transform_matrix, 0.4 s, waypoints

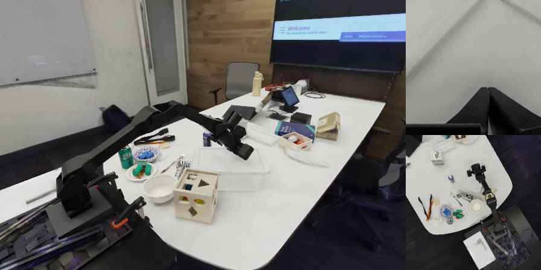R 643 -134 140, 66 -14 -74, -20 -98 1, 0. Camera -58 -579 638, 64 63 -45, 69 -72 -2
matrix: 0.724 -0.198 0.661 0.643 -0.140 -0.980 -0.141 -0.134 0.676 0.009 -0.737 0.140; gripper: 0.000

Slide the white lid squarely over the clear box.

matrix: 0.727 -0.198 0.657 0.640 -0.144 -0.980 -0.136 -0.130 0.671 0.004 -0.741 0.140
